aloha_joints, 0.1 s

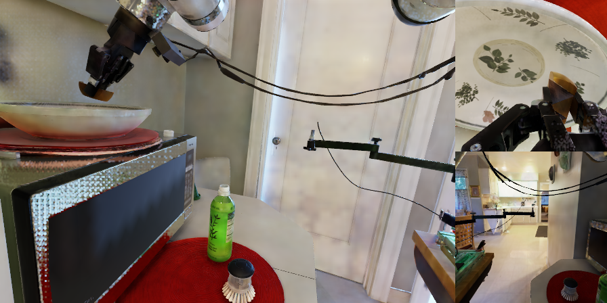R joints 2 42 5 -65 6 140 -18, 879 94 428, 52 17 -84, -29 96 1, 24. Camera 440 497 428, 31 -93 -21, -94 -33 7
[0.028, 0.735, 0.085, -1.131, 0.109, 2.437, -0.310, 0.27]

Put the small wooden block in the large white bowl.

[0.053, 0.841, 0.048, -1.077, 0.118, 2.570, -0.173, 0.00]
